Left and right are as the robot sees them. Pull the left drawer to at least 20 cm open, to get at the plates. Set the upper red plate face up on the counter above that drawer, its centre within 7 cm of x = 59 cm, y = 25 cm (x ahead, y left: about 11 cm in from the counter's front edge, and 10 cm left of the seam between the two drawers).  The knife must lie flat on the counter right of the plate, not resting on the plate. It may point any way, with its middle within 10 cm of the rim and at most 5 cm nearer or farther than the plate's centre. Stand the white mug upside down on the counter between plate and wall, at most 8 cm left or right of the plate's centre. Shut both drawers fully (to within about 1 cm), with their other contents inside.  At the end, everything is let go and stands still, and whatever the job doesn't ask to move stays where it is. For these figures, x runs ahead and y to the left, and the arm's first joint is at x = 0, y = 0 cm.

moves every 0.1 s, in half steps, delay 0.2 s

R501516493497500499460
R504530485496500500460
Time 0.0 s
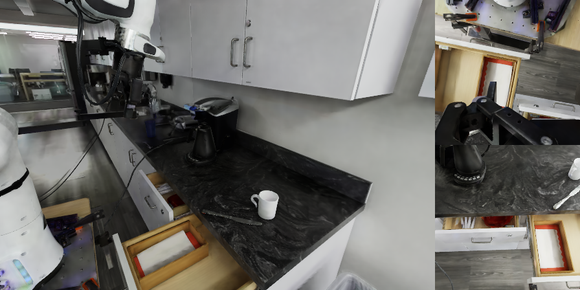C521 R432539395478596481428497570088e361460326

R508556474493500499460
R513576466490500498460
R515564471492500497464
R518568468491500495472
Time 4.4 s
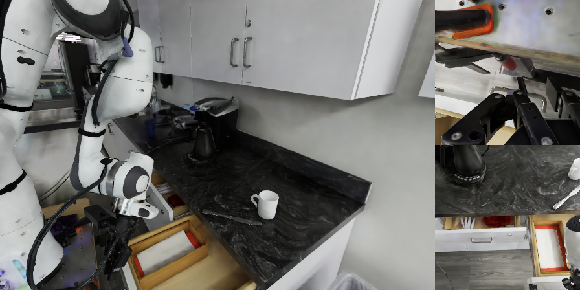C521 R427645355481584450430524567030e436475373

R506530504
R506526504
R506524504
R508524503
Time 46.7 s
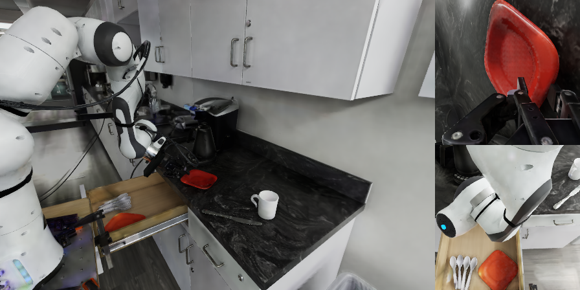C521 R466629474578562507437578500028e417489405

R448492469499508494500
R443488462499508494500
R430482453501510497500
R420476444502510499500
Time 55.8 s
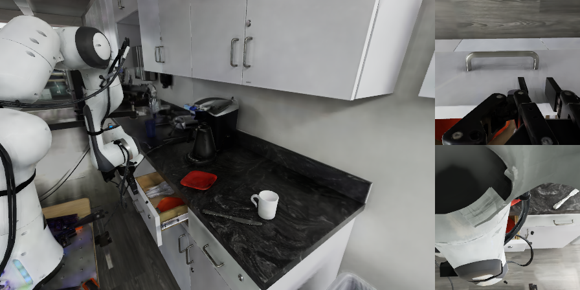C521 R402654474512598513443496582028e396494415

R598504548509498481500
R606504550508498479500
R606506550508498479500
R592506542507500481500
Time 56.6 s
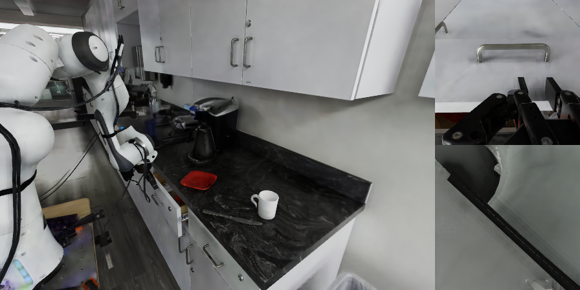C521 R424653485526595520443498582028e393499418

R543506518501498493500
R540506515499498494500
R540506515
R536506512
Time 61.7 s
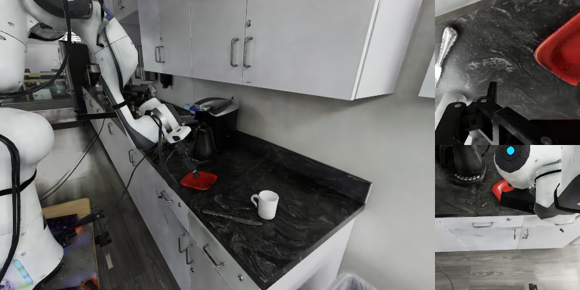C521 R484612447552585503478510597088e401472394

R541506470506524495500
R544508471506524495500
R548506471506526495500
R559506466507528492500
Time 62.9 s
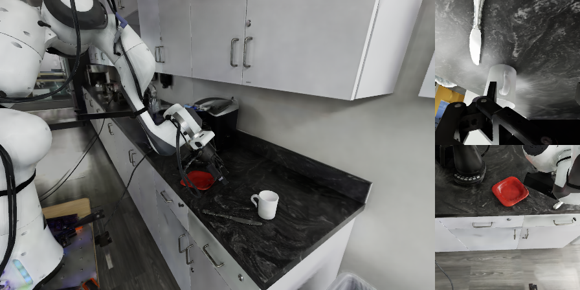C521 R515610431563577487508510599088e408480401

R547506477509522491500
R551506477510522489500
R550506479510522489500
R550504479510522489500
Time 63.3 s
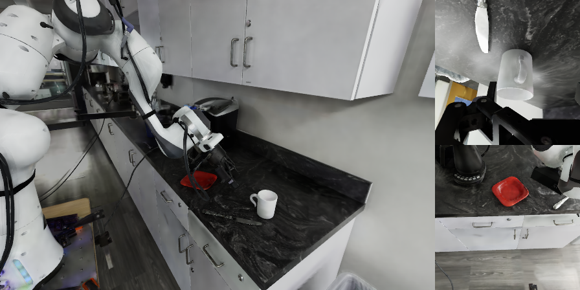C521 R524609426565574482517509598088e411483403

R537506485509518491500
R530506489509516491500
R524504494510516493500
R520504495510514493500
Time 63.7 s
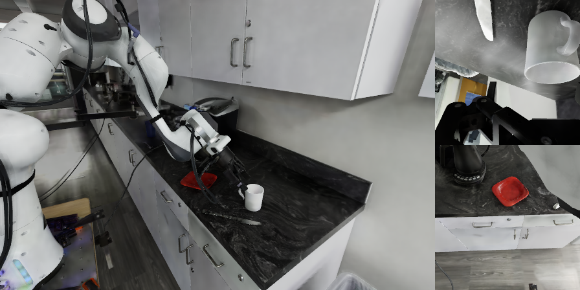C521 R534609421568570478526506596088e414488406

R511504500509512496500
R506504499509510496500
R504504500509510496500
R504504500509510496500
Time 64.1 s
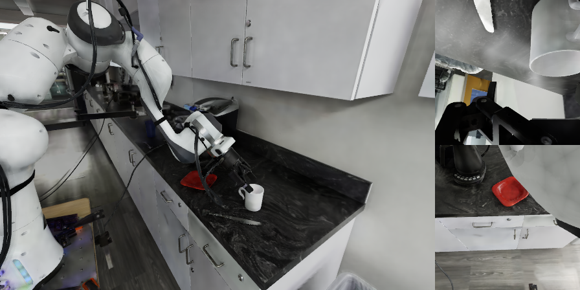C521 R539609419569568475529505595088e416490407

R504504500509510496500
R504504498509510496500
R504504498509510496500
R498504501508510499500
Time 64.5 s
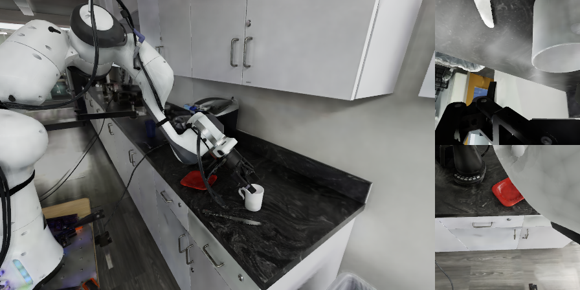C521 R541609418569567475531504595088e417491407

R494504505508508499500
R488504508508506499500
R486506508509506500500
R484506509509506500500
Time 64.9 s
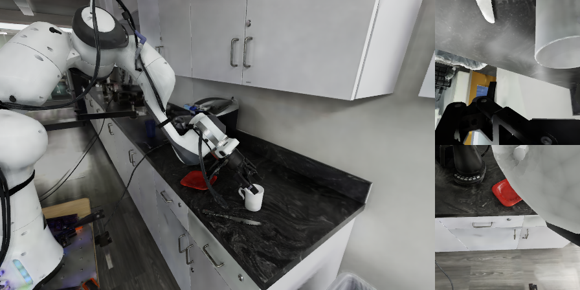C521 R543608417570566473533503594088e417493408

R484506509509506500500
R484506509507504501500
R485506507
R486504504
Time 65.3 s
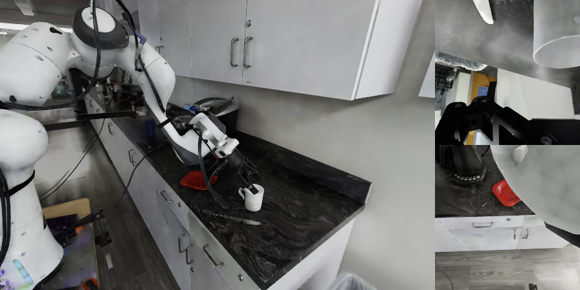C521 R543608417570566473535501594088e417493408

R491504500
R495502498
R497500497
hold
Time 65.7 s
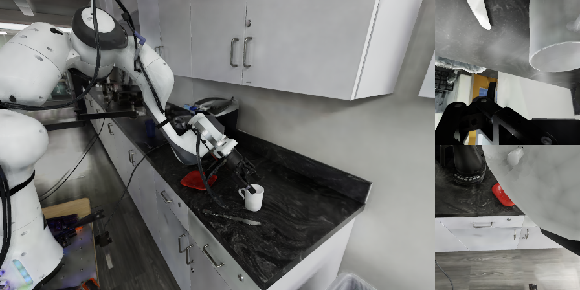C521 R542609418569567474536500593088e417493408

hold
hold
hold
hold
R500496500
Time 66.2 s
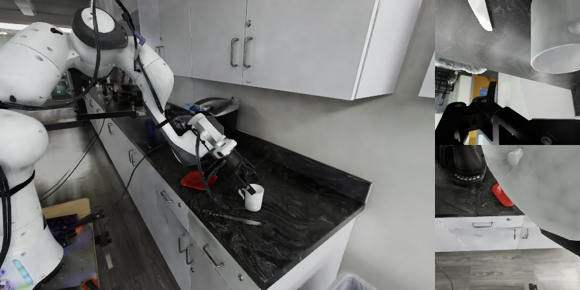C521 R542610418569567474536500593088e417493408

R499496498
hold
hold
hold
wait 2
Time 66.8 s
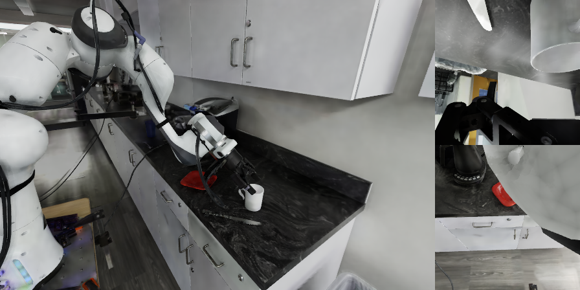C521 R542609418569567474536500593088e417493408

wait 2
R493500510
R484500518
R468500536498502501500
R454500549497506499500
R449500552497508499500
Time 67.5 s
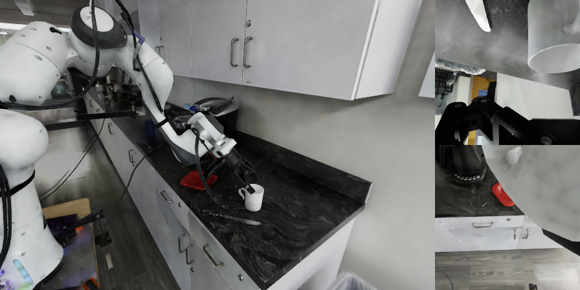C521 R541609420569568475535499594088e416492408

R448498550497510499500
R463504534497510499500
R479510521497510499500
R503528501497508499500
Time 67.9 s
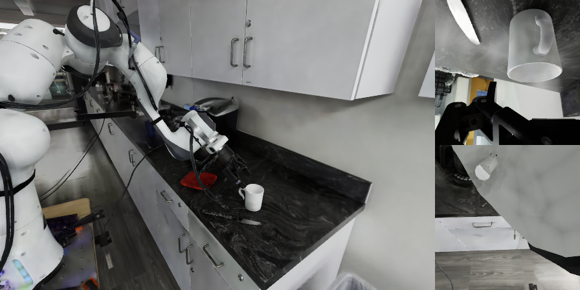C521 R534609428569568475535499594088e412491409

R522542490499508498500
R538554483499508498500
R546562486498506496500
R547564492
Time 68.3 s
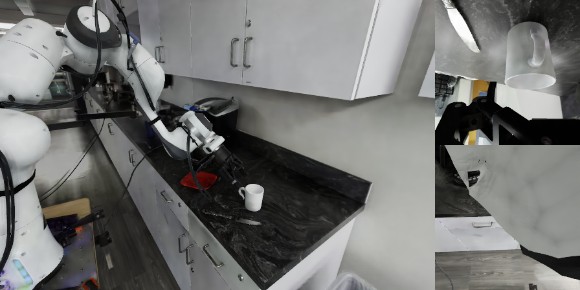C521 R531611430568568474536500593088e411491409

R538552502
R536546506
R534540507
R534538507
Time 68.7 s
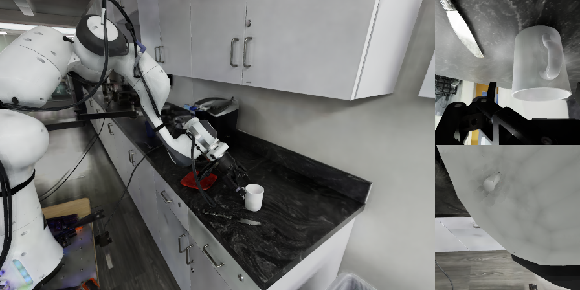C521 R535617426568568471537502593088e415496411

R533538505
R527534505
R527534505
R527532505
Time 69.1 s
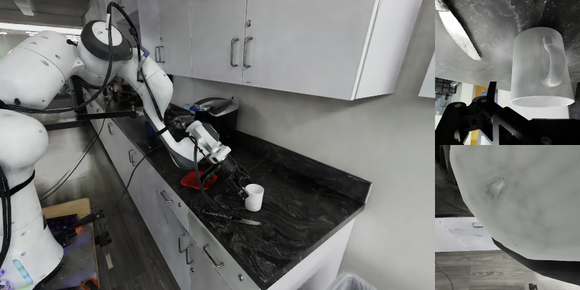C521 R537620426568567471537502593088e416499412

R528534505
R527532505
R522530505
R519526507
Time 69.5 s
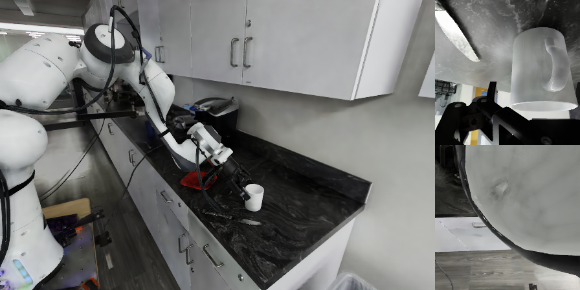C521 R539621425568567471537502593088e418501412

R515524509
R513524509
R513522509
R513520505
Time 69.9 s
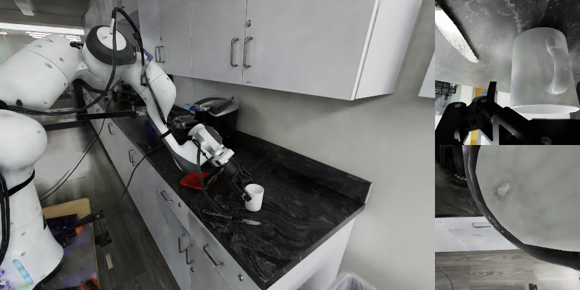C521 R540622425568567471537502593088e418502413

R511516504
R507508501
R503502501502500499460
R499496503500500500460
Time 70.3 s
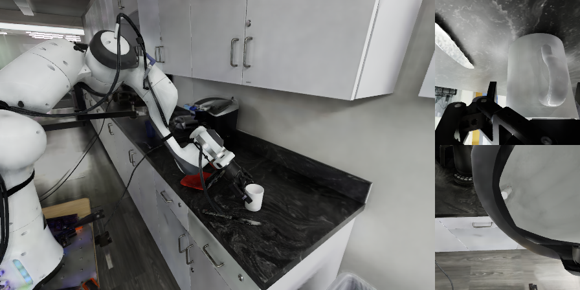C521 R541625426568567471538500592088e420505413

R498494501500500500460
R497494499500500500460
R497496497500500500460
R497496497500500500460
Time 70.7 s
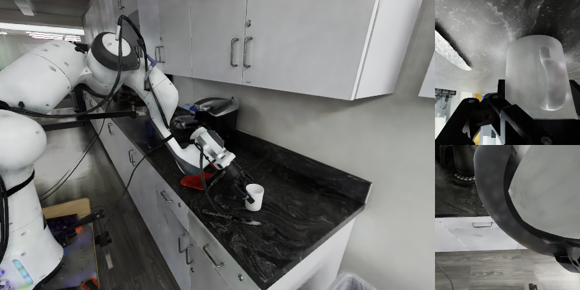C521 R542625426569567472538500592070e420506413

R497496497500500500460
R497496497
R497496497
R497496497
R497496497
R497496497
R497496497
R497496497
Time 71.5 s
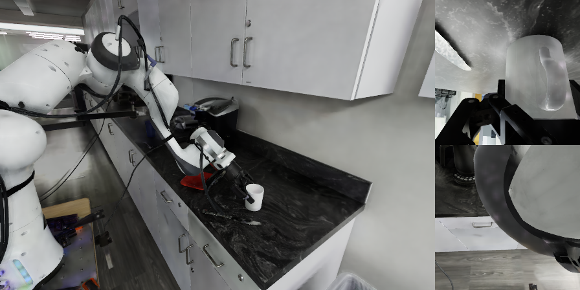C521 R542625426569567472538500592070e420506413

R497496499
R497496499
R498496501
R500496500
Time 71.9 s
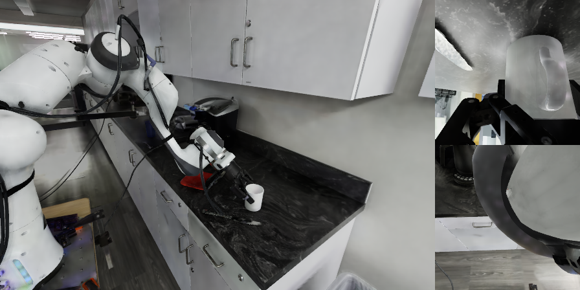C521 R542625426569567472538500592070e420506414

R501496502
R503496501
hold
hold
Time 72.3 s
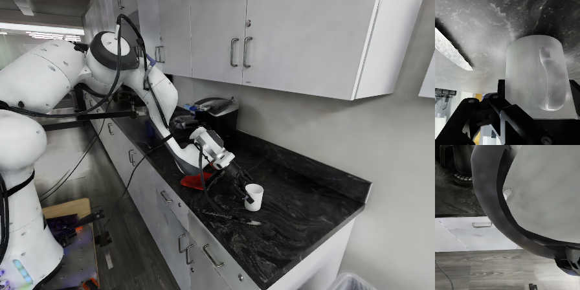C521 R541625426569567472538499592070e420505413

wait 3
R502486499
R500474500
R496460500501500508490
R492450501505500515490
R484452503511500528490
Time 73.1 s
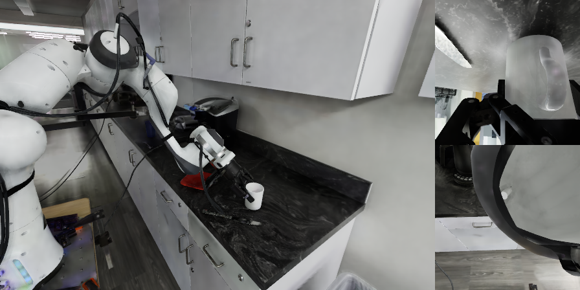C521 R542623426569567472539498592070e420504412

R477456502516502541490
R473468503518502549490
R469476505521500552490
R468484506522500554490
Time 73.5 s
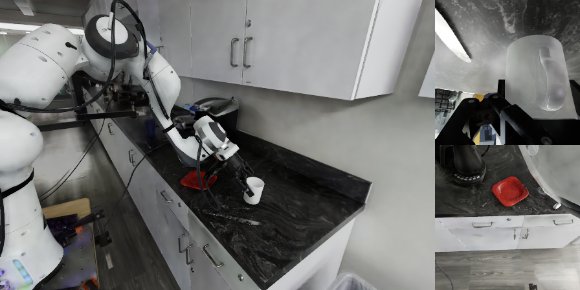C521 R541618428561576477539497592070e425495405

R464494508522498554490
R463502510520498554490
R464506512522498554490
R467508515522498554490
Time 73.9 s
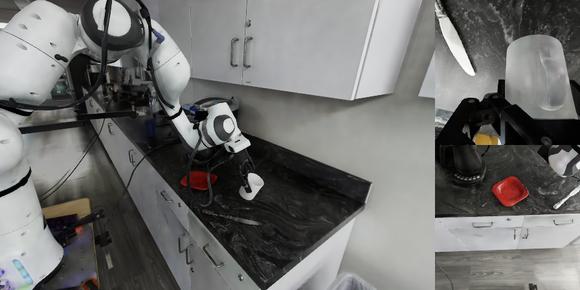C521 R537616428539591487541496591070e435485389

R471510518522500554490
R473510519522500554490
R475512522524500553490
R478516525525500555490
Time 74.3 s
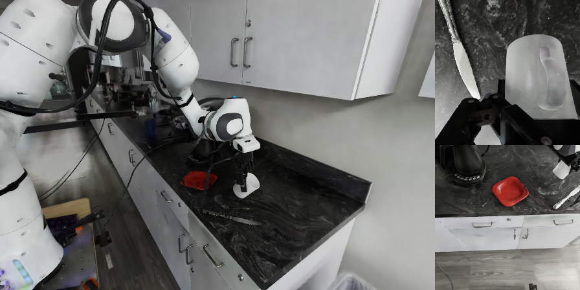C521 R532616429518598496542496591070e441483379

R482522528525500555490
R483524530527500556490
R484524533527502556490
R484524533527502556490
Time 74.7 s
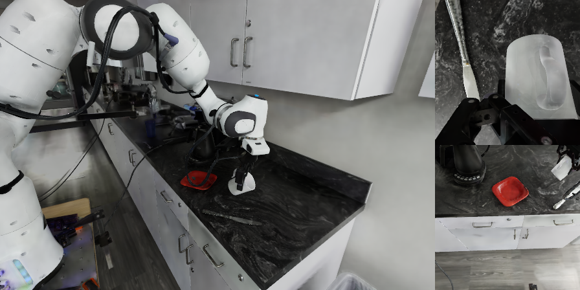C521 R527614430494600505543498590070e446485372

R487524534528502557490
R487532534529502555490
R490538535529504555490
R493546532526504548490
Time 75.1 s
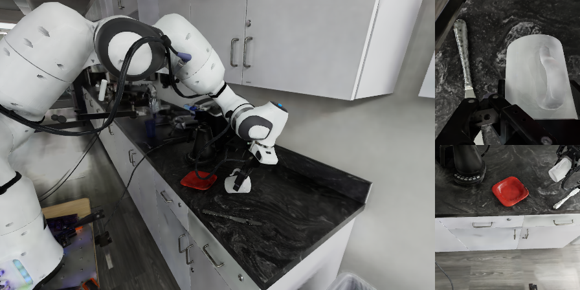C521 R523616432466593516544501590070e455495368

R496550530523504540490
R502548528520504528490
R503542525516504521490
R503534521514504516490
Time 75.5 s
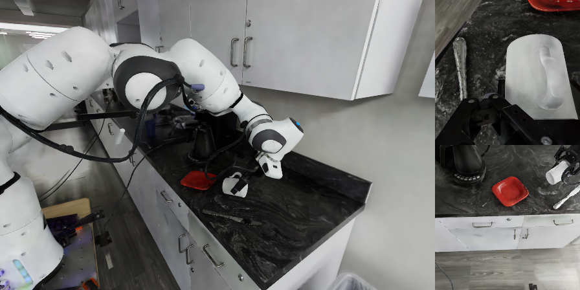C521 R520620433450584522544502590070e461507367

R501528517510504513490
R500518515509504511490
R500518513509502509490
R499520512509502509490
